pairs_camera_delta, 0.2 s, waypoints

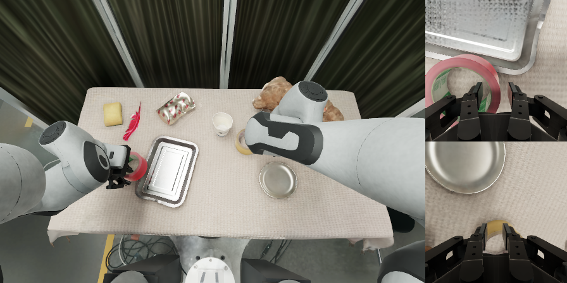R 173 19 800, -16 41 90, -94 21 -26, 22. L -302 123 801, 19 44 88, -3 90 -44, 36. Camera 837, -1 -39 -92

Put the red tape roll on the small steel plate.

R: position x=+26 y=+19 z=-10 rotation rx=-1.3 ry=-5.4 rz=+4.8 | L: position x=+0 y=+0 z=-1 rotation rx=+0.1 ry=-0.1 rz=-0.1 grip=+1
